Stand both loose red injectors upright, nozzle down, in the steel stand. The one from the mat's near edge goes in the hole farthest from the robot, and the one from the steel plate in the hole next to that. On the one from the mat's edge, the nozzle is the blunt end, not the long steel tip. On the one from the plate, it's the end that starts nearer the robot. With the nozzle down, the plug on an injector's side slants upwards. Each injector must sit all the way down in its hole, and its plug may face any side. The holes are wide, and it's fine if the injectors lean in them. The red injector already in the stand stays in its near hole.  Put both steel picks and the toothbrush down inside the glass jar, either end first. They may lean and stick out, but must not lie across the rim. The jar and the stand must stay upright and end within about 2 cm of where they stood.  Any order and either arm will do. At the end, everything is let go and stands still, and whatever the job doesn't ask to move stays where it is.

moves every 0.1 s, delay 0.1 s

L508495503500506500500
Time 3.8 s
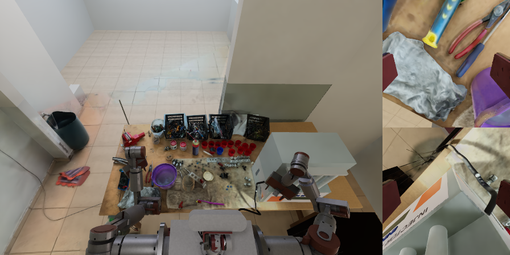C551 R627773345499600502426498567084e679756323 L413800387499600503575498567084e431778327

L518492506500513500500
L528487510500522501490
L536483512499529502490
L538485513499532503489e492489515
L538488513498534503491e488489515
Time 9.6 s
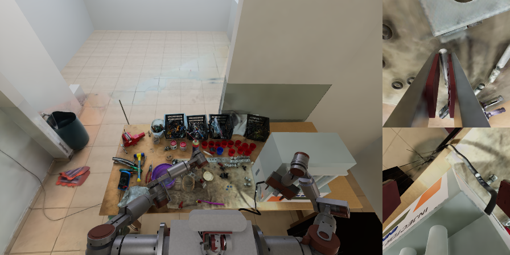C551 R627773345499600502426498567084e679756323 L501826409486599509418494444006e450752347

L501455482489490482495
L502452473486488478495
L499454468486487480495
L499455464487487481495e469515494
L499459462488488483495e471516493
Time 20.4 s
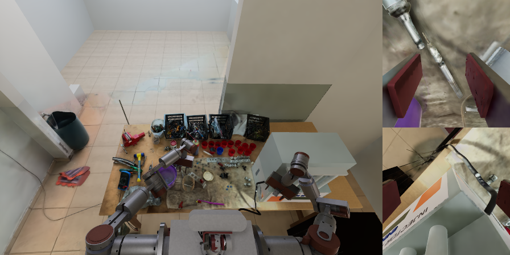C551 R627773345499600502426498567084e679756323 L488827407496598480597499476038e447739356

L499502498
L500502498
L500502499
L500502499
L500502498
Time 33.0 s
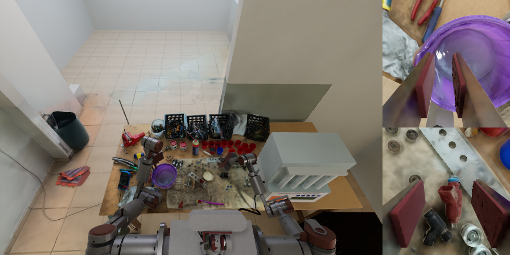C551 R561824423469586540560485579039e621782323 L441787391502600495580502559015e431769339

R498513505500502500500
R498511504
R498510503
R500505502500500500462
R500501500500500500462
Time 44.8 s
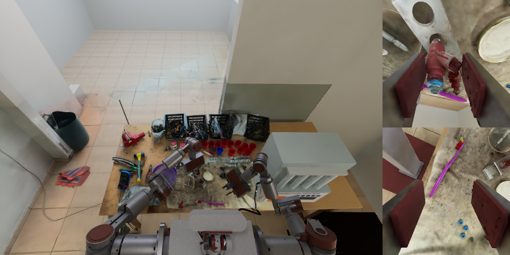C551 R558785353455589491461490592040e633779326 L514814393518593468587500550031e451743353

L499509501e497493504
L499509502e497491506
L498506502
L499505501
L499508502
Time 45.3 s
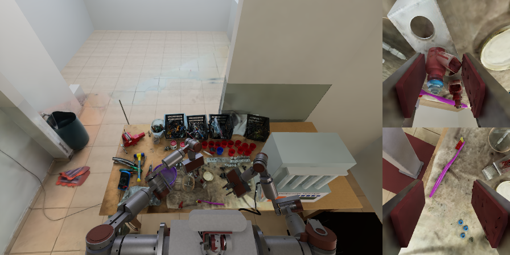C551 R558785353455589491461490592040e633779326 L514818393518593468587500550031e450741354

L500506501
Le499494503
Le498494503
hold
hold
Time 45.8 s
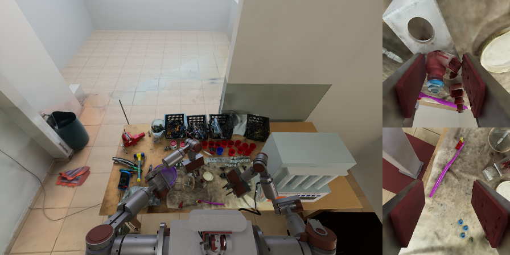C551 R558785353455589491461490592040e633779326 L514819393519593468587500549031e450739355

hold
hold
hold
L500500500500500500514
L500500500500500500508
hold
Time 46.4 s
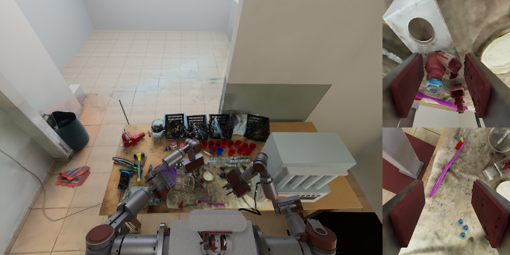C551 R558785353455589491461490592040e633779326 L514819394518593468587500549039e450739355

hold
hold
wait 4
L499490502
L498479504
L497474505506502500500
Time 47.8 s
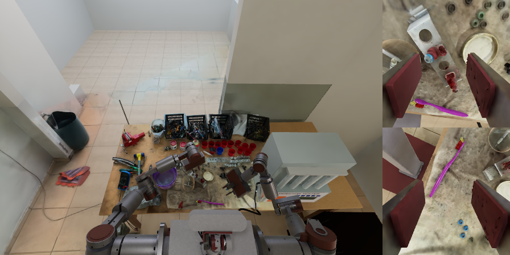C551 R558785353455589491461490592040e633779326 L513802397514599505591485539040e435749353

L489485493536510503500e481548471
L487488487535509503500
L482492480535510503500
L479494473535509501500e499593381
L474500461534510499500e482581354
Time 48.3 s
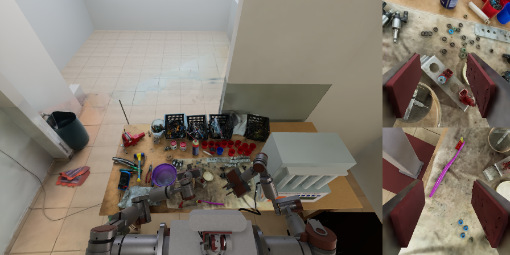C551 R558785353455589491461490592040e633779326 L506794392516575565597475506040e424778327

L470508448533511499500e452555349
L471515443527510500500
L475519441522511501500
L480520443518510502504e437485419
L483524442514509504500e454479421
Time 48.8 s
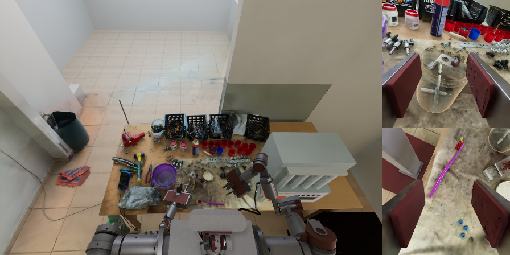C551 R558785353455589491461490592040e633779326 L492798365533531589594478473040e397797267

L485529442508509506500
L485533444504508509500
L485535453497507512500e479479460
L485538459491507516500e490481457
L491534476490504512500
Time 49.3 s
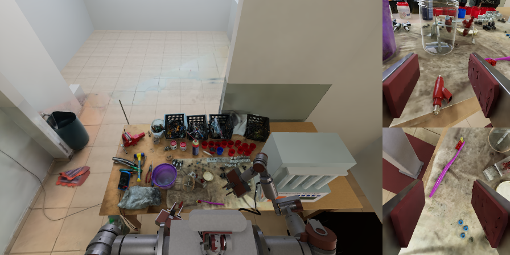C551 R558785353455589491461490592040e633779326 L484815337542531585590496457043e379787240

L497528493491503508500
L502519507495501504500e515504492
L507513515e523507490
L504506510
L501501502
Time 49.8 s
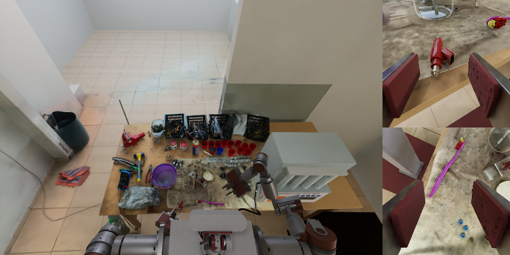C551 R558785353455589491461490592040e633779326 L484826336541544580589501454043e383787234

hold
hold
L503502506
L505505511500499500500
L505506512500498500494e518506496
L505506511500499500494e519505493
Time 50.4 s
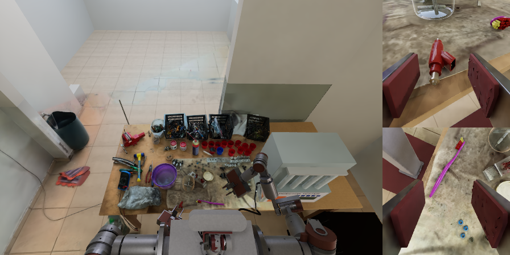C551 R558785353455589491461490592040e633779326 L485828340540544580589501455041e386788236

L504505510
L503504508
L502502504500500500462
L501501501500500500462e504500496
L500500500500500500473e504500496
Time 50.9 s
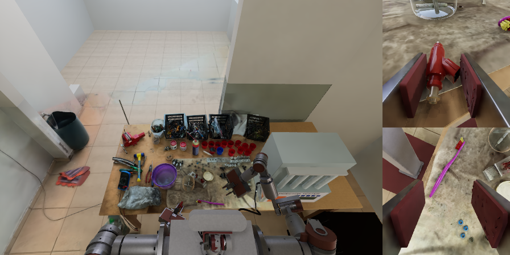C551 R558785353455589491461490592040e633779326 L487830344540544581590501455028e391790235

L499500500500500500473
L500500500500500500473
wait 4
L498491495
L496482491
L508479498496498496490
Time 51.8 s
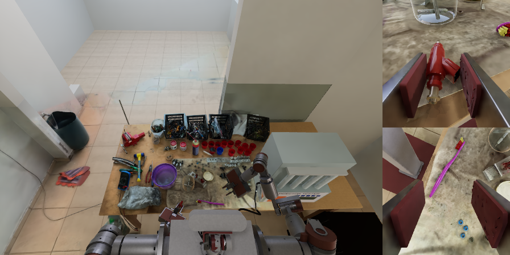C551 R558785353455589491461490592040e633779326 L487827343540543581590501456028e393790234

L519479505492496493490e529509499
L533476517487494489490e551517509
L544475525484493485490
L546473533482493482490
L543473538480493482490e572514546
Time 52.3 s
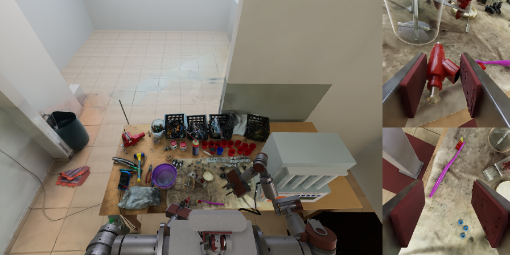C551 R558785353455589491461490592040e633779326 L501816349541554573591475467028e412796241

L539471543478495482490e569508561
L534471547476496482490
L523468551473498484490
L512467552470500486490e524482613
L495469548467501492490e507469620
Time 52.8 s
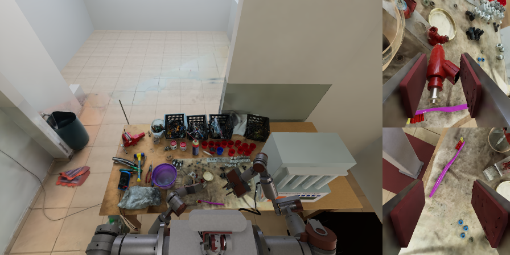C551 R558785353455589491461490592040e633779326 L518802373555569546579439496028e442796279

L481473542465502499490
L477479533467498506490
L475489524468494512490e498447577
L483498520470489513490e494450563
L487507518471486515490
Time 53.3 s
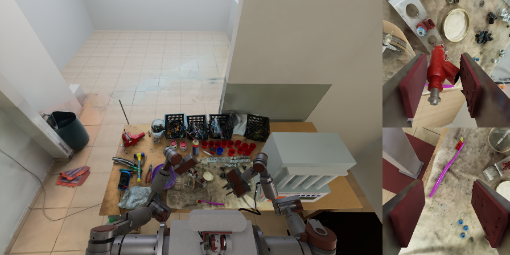C551 R558785353455589491461490592040e633779326 L508794391548588499581457540028e447774329

L496513517474483514490
L504514516478482512490e505456533
L504518511484487508490e496466526
L502519509491491506490
L501521504495495503490
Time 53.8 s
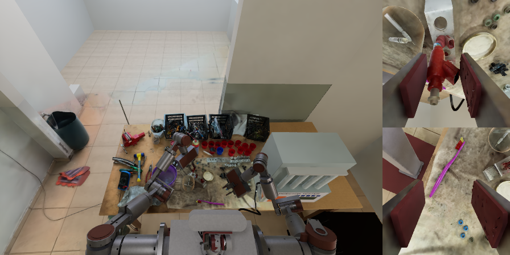C551 R558785353455589491461490592040e633779326 L507803398533590472569497572028e448752347

L499521502
L500512500e490501503
L500503499e490500504
hold
hold
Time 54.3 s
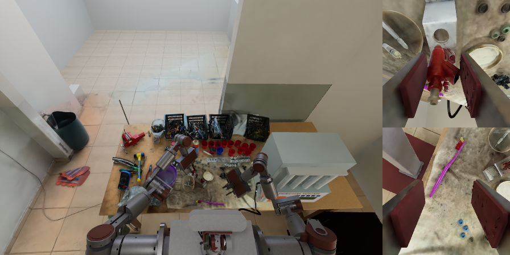C551 R558785353455589491461490592040e633779326 L507809399532590470567500574028e447751349

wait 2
L500504501
L500508501
L500506501
L500506501e489497505
L500508500e487497506
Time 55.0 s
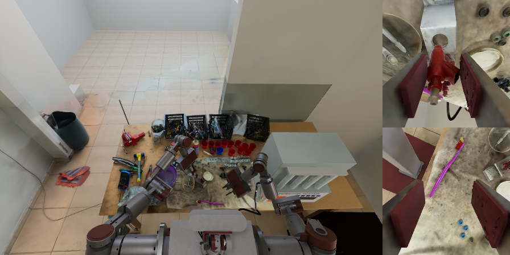C551 R558785353455589491461490592040e633779326 L508812399533590470567500574028e446750349

L498505501
L499505501
L500508500
L500509499
L501509500e492497504
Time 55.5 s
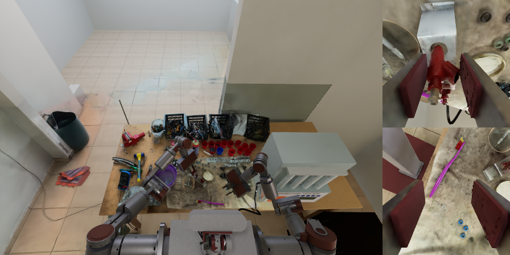C551 R558785353455589491461490592040e633779326 L507815399533590470567500574028e443750351

L501506500e490495506
L499506501
L499508500
L500506500
L500502500
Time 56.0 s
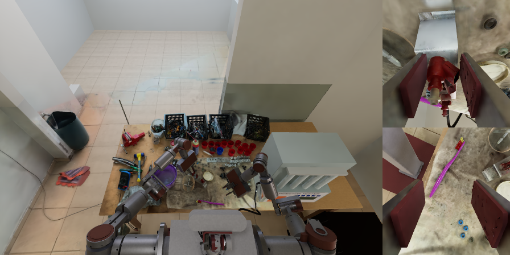C551 R558785353455589491461490592040e633779326 L507820399533590470567500574028e441749352

Le495498502
Le495498502
hold
hold
hold
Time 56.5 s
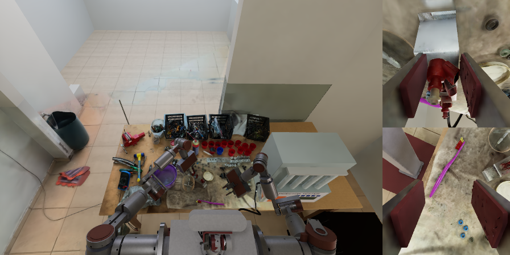C551 R558785353455589491461490592040e633779326 L507820399533590470567500574028e441748352

hold
L500500500500500500514
L500500500500500500508
hold
hold
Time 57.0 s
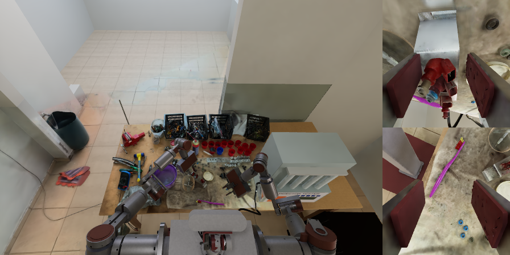C551 R558785353455589491461490592040e633779326 L507820399532590470567500574038e441748353

hold
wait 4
L498490501
L497480503
L502470501501495499500
L508462498501489499500
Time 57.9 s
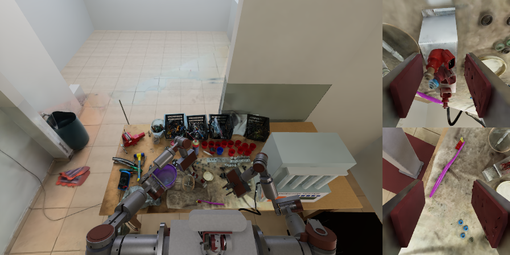C551 R558785353455589491461490592040e633779326 L507814400533590471566500575036e439749352

L518469482499483498500e483521490
L526478468496478498500e485532482
L526492454495480497500
L527500446496483497500
L523510443498487496495
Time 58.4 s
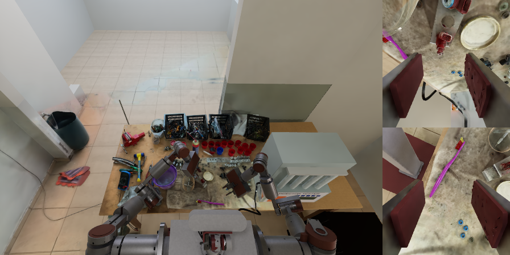C551 R558785353455589491461490592040e633779326 L519801384545587481535502594036e433763343

L521513443500489494495
L520520444500490492500e489544449
L520525444501492491500e489543441
L517533456500494492500
L516539466498496492500
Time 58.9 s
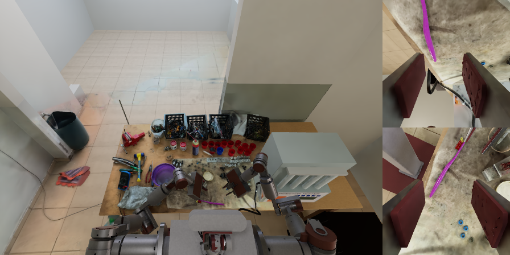C551 R558785353455589491461490592040e633779326 L531810355559580491516499599032e430786318

L512532482499498496500
L508525493
L504512499
L501503500e504501496
Le504501497
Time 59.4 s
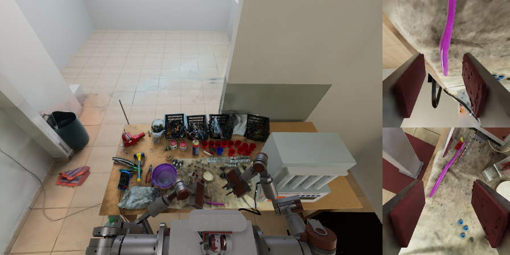C551 R558785353455589491461490592040e633779326 L535823349563577492513500599032e429793305

hold
hold
hold
L503506499500500500495
L505512499500500500495
L505513499500501500495
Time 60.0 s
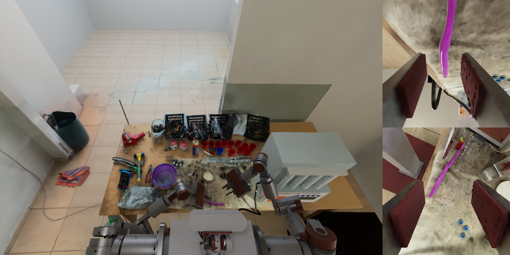C551 R558785353455589491461490592040e633779326 L535825349563577492513500599029e430793304

L506513499
L505511499
L504508500
L502504500500500500474
L500501500500500500474
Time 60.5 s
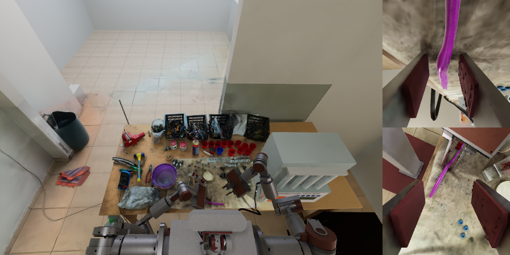C551 R558785353455589491461490592040e633779326 L538831349563577491514500599018e431794303

L500501500500500500490
L500500500500500500491
L500500500500500500491
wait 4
L496490500
L493481501
L487469506507506506491
L481459511514512511491
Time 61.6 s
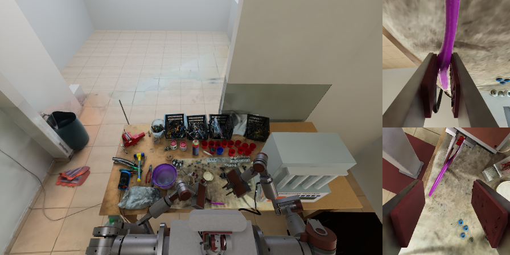C551 R558785353455589491461490592040e633779326 L536825348562578491516498599010e431792306

L475456517519517515491
L472456521523520518491
L470457524524520518491e512472539
L468457526523519518491e514474532
L469458526522518518491
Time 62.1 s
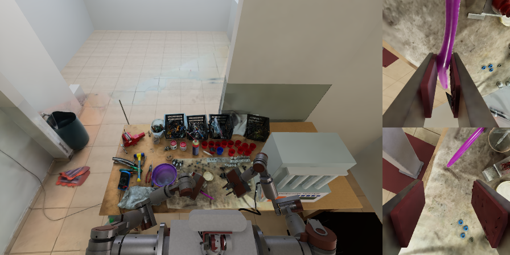C551 R558785353455589491461490592040e633779326 L520803359534594509552473581010e433779328

L470458527523519519491
L471457528523519520491e509471527
L473457527522519519491e520486509
L478458523521519520491
L481459522520519520491
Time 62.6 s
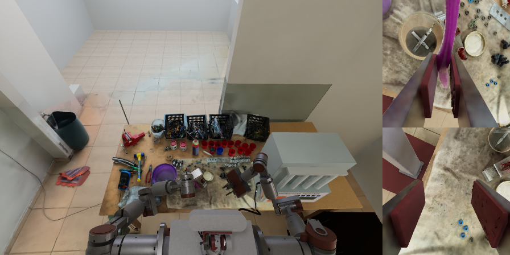C551 R558785353455589491461490592040e633779326 L505779373508591541587473541010e438767340

L486469518517519519491
L490480513514519518491
L495501507509515513491
L498517503506510509491
L499523500503505505491
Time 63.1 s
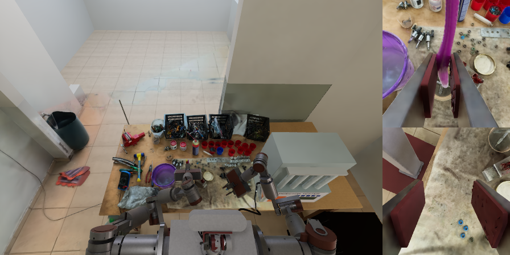C551 R558785353455589491461490592040e633779326 L499770381500577563600499502010e448773331

L499522500
L499513500
L499503499
hold
hold
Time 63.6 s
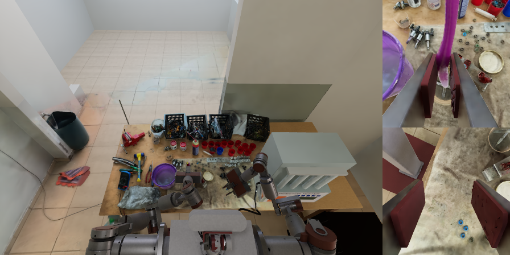C551 R558785353455589491461490592040e633779326 L499776381500576565600501500010e447780322

hold
L496506496
L491511492
L494521496
L498529501
L498533503
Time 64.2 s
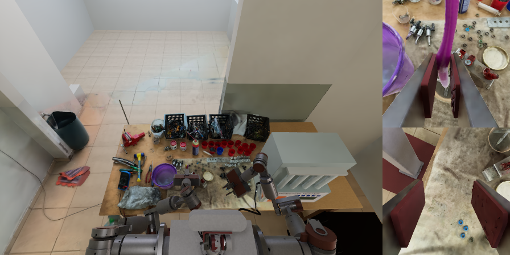C551 R558785353455589491461490592040e633779326 L497783379500576565600501499010e445785316

L498534504e492517472
L499531503e498516469
L498531501
L499522502
L499516502e501507483
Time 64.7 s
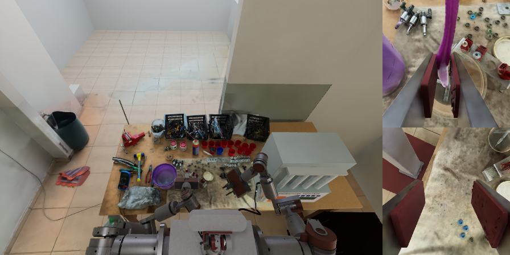C551 R558785353455589491461490592040e633779326 L497799381500576565600501499010e440791306

L500508501499500500519e505505486
L500503499499500499519
L500500499500500499508
hold
hold
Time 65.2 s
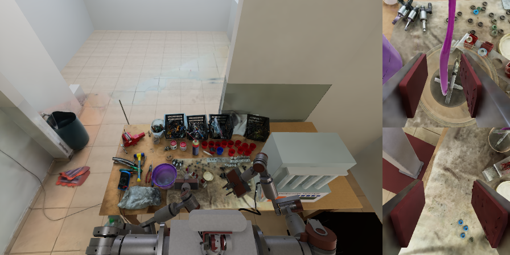C551 R558785353455589491461490592040e633779326 L496802381500576564600501499028e439793302

hold
hold
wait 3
L500491494
L500482488
L501474483
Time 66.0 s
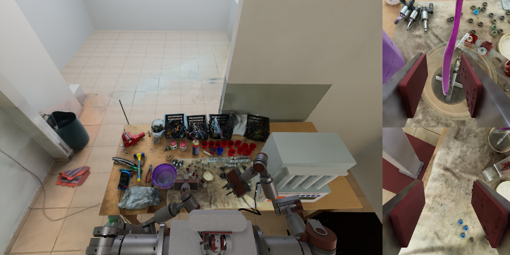C551 R558785353455589491461490592040e633779326 L496800380500577564600501500028e441793302

L500468480e524496494
L493475490498500501500e521496497
L487485499497499501500
L473497513494499502500
L461507523490500504500
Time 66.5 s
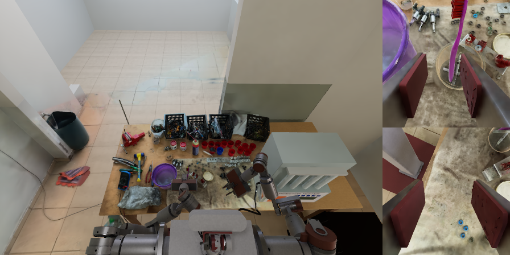C551 R558785353455589491461490592040e633779326 L491788375498579561600502500028e447791303

L453511527488500503500
L448514528487499501500
L449512523486496497500e469490529
L450511519485493493500e468489528
L462507515489495494500
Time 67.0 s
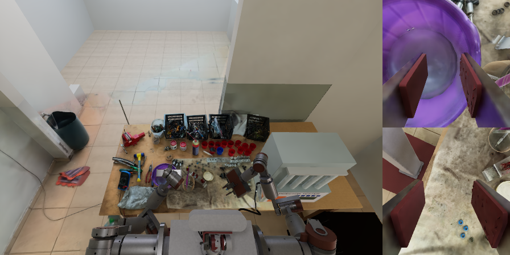C551 R558785353455589491461490592040e633779326 L466795388497592540600502502028e437787315

L475504509493496496500
L488502504497498498500
L498500501e493498504
Le494499503
hold
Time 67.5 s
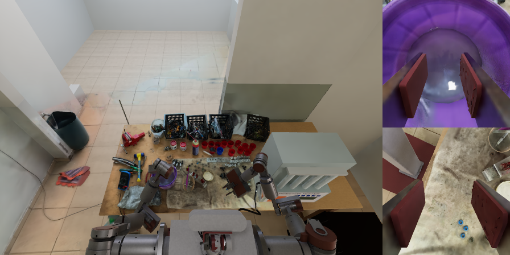C551 R558785353455589491461490592040e633779326 L456797391500595531600498507028e431785320

hold
hold
hold
hold
hold
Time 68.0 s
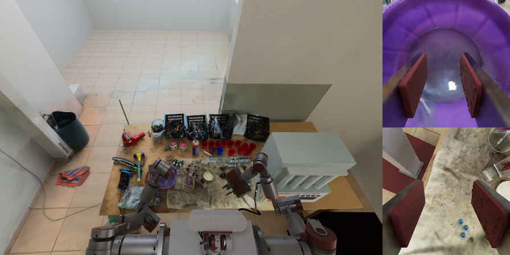C551 R558785353455589491461490592040e633779326 L456797391500595531600498507028e430785320

hold
hold
hold
hold
hold
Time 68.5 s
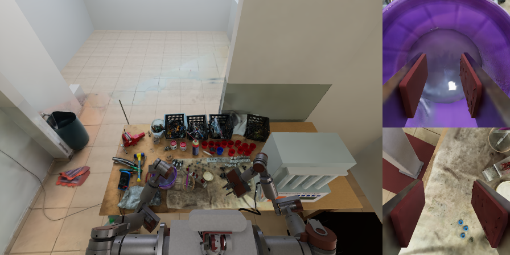C551 R558785353455589491461490592040e633779326 L456797391500595531600498507028e430785320

hold
hold
